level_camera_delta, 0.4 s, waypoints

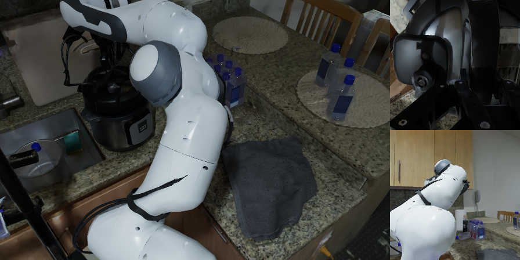R -285 629 924, 0 100 -1, -4 1 100, 30. Camera 1093, 0 70 71, 100 0 0

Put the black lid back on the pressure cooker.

R501519498501501500471
